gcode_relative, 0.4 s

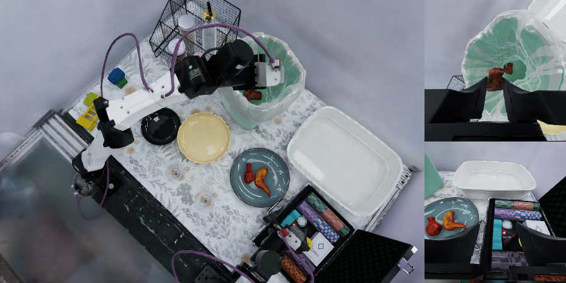R 327 -319 89, 98 -8 -16, -7 -99 11, 91. L 556 64 275, 77 -31 -55, -60 -64 -48, 34. Camera 188 -95 963, 18 16 -97, 66 -75 0

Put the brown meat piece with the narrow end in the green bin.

T2 G91 G1 X14.1 Y-5.9 Z-26.4 A-0.2 B0.1 C0.1 S7.0
